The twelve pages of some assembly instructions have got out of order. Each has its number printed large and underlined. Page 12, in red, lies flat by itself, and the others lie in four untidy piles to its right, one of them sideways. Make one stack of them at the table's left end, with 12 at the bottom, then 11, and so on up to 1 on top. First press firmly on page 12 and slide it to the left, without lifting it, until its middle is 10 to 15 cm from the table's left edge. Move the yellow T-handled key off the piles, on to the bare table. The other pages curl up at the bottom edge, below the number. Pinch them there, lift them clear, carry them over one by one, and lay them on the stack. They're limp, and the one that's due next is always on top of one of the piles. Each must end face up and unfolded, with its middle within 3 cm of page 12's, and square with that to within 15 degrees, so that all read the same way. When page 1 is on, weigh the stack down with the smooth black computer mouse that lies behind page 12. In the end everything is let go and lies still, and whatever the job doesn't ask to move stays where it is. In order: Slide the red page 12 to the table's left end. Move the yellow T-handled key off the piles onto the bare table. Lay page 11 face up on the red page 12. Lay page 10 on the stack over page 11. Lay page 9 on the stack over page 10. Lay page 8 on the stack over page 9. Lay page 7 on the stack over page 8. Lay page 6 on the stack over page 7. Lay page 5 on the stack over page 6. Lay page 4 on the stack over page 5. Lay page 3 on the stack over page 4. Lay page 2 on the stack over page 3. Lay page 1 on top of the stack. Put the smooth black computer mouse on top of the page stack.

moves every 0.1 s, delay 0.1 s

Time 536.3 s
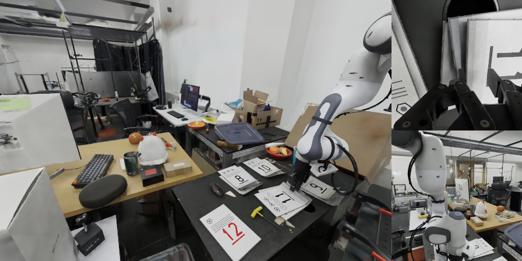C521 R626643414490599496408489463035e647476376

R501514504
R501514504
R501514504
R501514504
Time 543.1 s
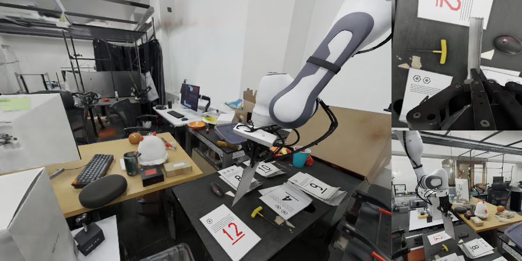C521 R555590388494600506432491572002e618441331

R448513497500511499498
R454513498500506499498
R454515498500503499498
R453516498
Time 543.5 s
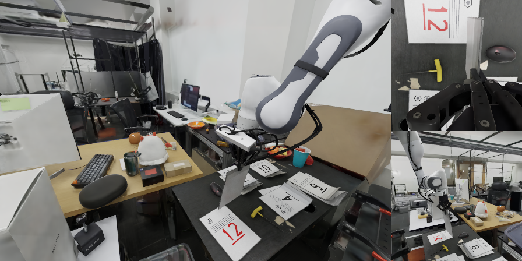C521 R542591384494600507441490580002e610445329

R451517497
R456523490
R462529483
R481535478
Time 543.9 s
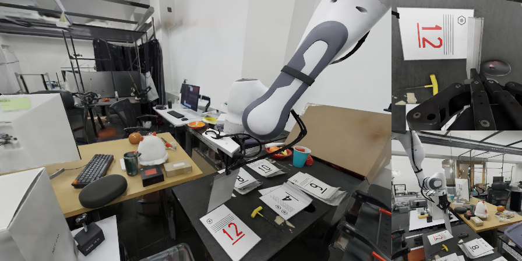C521 R530594379494600508442490581002e604449328

R497538477
R508539478
R515539477
R512529485
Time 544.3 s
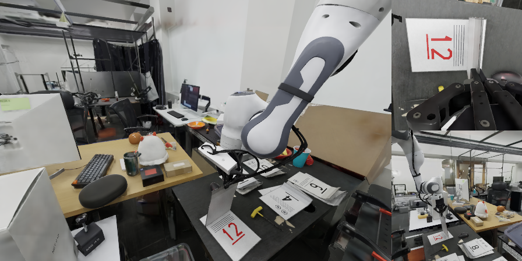C521 R529603371496600507442492581002e598453327

R513529483
R513530482
R515534478
R516537475
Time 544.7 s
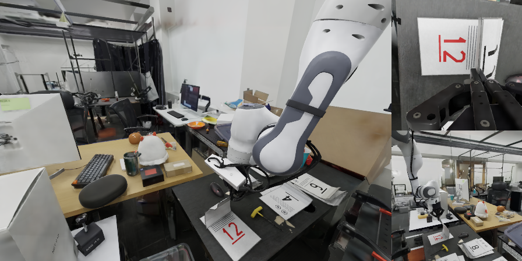C521 R535610365496600507441492581003e596455326

R517539473
R517540473
R514544477
R510547480
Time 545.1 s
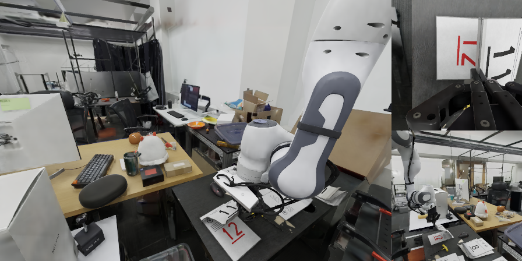C521 R541620356496600508441491580003e592459324

R505540486
R502540488
R501540489
R498540491
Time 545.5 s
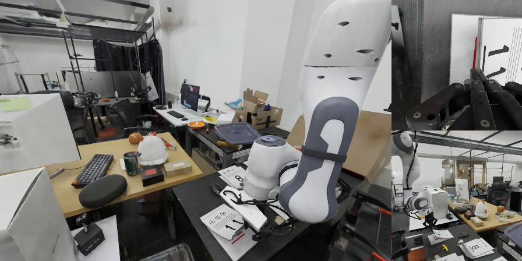C521 R546630352496600508441491580003e587466324

R496540492
R494536494
R493532495
R492527496
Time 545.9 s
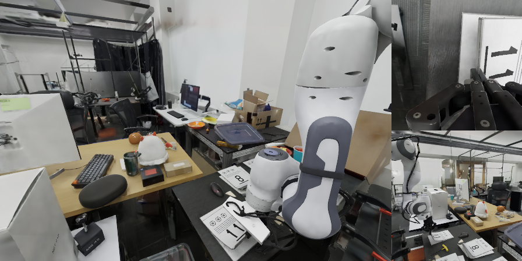C521 R548638349496600508441491580003e583472325

R492523497
R492519498
R492516498
R492514498499502501533
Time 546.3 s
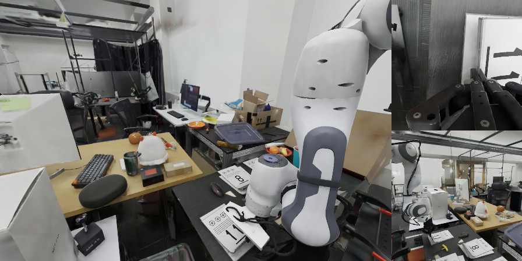C521 R548642349496600508440491580003e581476325

R492512498499502501533
R493511498499501501530
R493511497499501501521
R494511497499501501511
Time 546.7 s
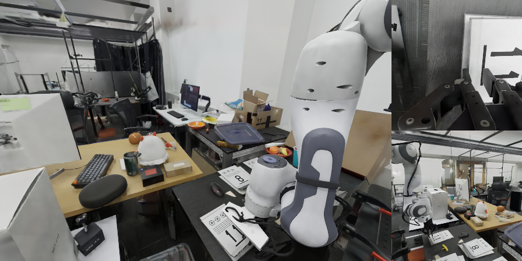C521 R547642349496600508441491580028e581477325

R495510498
R496508499
R498504501
R499501502
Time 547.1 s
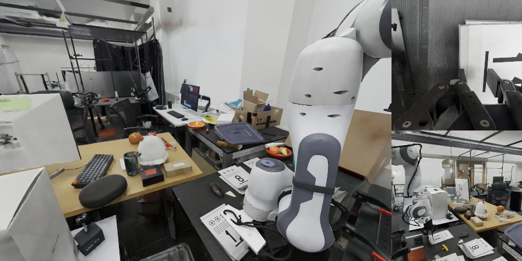C521 R546645348496600508442491581035e580479326

R500499502
R501498502
R501498501
R501498499
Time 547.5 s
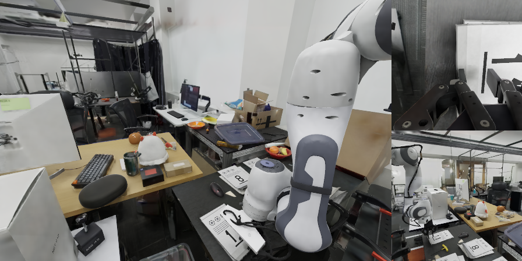C521 R545645349495600507442491581035e580480326

R500475498
R500453498
R502454498
R506463496
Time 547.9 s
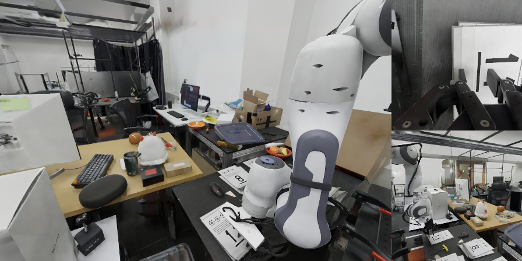C521 R544641350493599508442490581035e581477326

R510477495
R512488495499500497500
R511494495499500497500
R509495496
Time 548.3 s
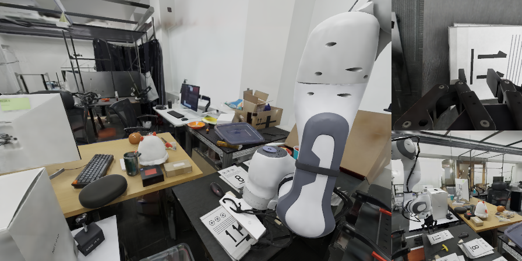C521 R544635349493599508442490581035e584471325

R506494497
R503494498
R501496500
R501498501
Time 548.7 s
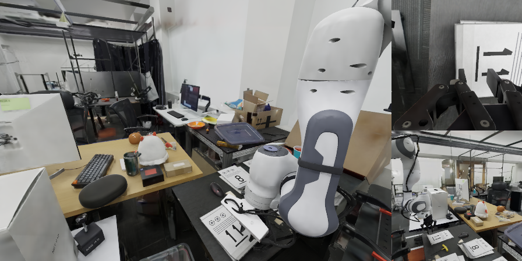C521 R545634348495600506442492581035e585469325

R501500502
R501501502
R500502502
R499501501
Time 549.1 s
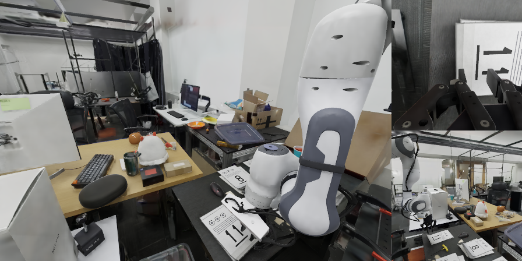C521 R546633348495600507442492581035e585469325

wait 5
R499502505e500502503
R500502516e502503510
R501503534500501500500e506505522
R504504555499501500500e511507537
R509505577498501500500e519510552
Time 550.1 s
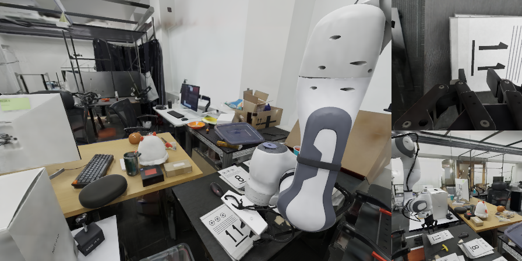C521 R546633353496600508443491581035e586469327

R517507596498501501500e527513564
R527508609498502501500e535516571
R538509616497502502500e543519574
R550508620497502502500e552520574
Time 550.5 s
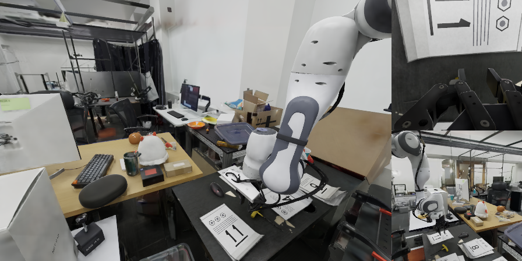C521 R554632382497600508445492583035e594470342

R563507621498502502500e560521571
R575506618498502502500e566522565
R585505611499501502500e570522558
R592505600499501503500e571522550
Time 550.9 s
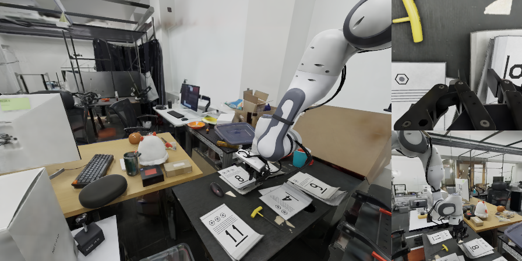C521 R577631420498600507449493586035e611473361

R593504588500501503500e570521541
R589504573e565520533
R578504558500500502500e557519525
R561505543e545517518
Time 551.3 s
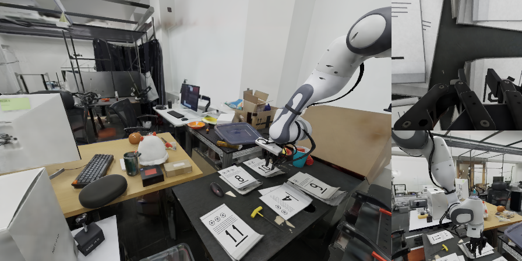C521 R609630446497600507452492587035e630476373

R538506528e531514512
R515507515e518512508
R500508507
R494508503
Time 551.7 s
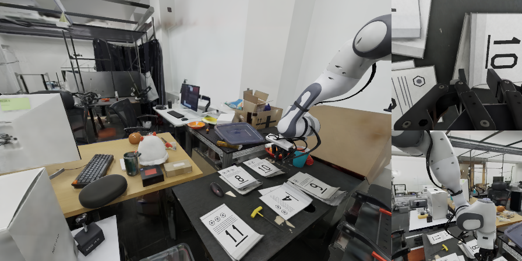C521 R623629455497600507452492587035e639478376

R495508503
R498507503
R500506503
R502505503
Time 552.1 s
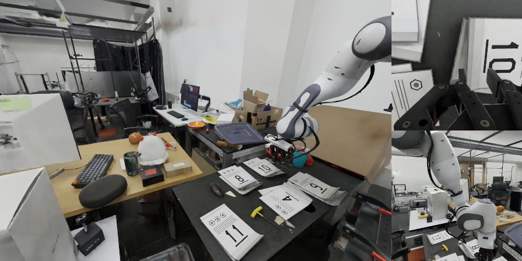C521 R621630455496600507451492587035e640479376

R502502502
hold
hold
R498499499
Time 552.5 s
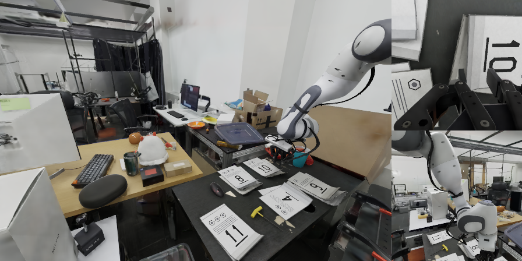C521 R622631456496600507451492587035e641481377

R498499499
hold
hold
hold
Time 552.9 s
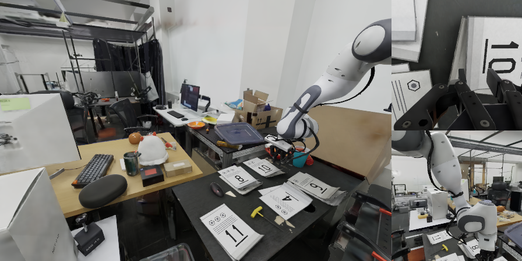C521 R622631456495600507451492587035e641481377

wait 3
R497511502
R494522506
R494523506
R495529507
R497529507
R498525508
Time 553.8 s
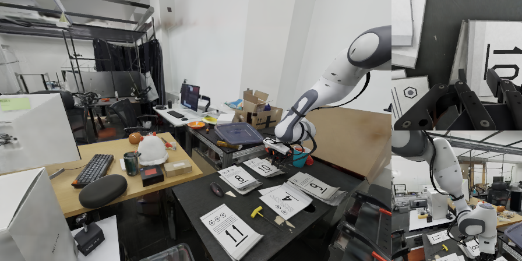C521 R620637456495600506450492586035e640485378

R499521508
R499518508
R500517507
R500516506
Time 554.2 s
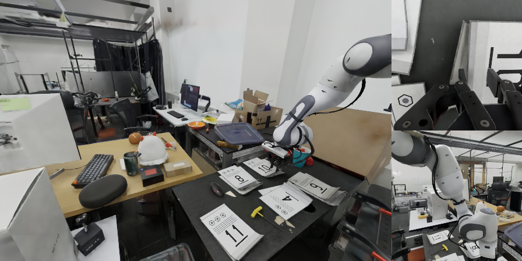C521 R620642457495600506450493586035e640490380

R500513506
R500512505
R500512504
R500509504
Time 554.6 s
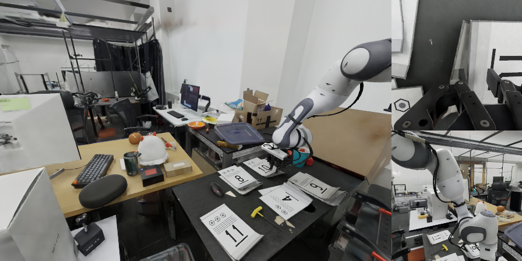C521 R620645457495600505450493586035e639493380

R500509504
R501509504
R501509504502502499500
R501509504502502499500
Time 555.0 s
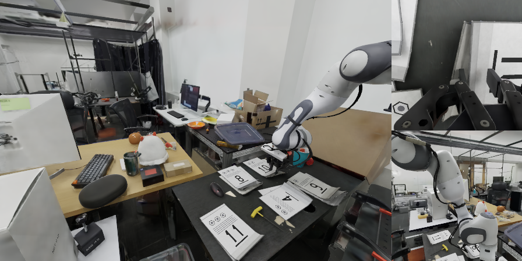C521 R619647457495600505450493586035e639495381

R501508504503502499500
R501507504503501499500
R502505504503501499500
R502504505
